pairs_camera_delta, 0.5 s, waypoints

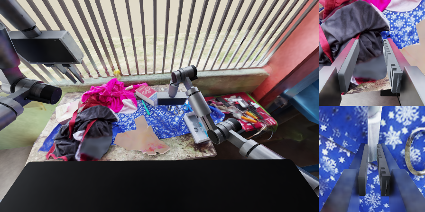R 65 22 722, -1 46 89, 100 -2 3, 8. L -333 -104 435, 0 50 87, 100 -1 0, 23. Base. Head 0 52. Camera 611, 0 -62 -78

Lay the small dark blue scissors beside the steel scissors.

R: position x=-4 y=+2 z=+3 rotation rx=-0.2 ry=+0.1 rz=-0.7 grip=-8 | L: position x=+0 y=+0 z=+0 rotation rx=+0.0 ry=+0.0 rz=+0.1 grip=-1 | base forward=+0 left=+0 turn_left=+0.0 | head pan=+0.0 tilt=-0.1
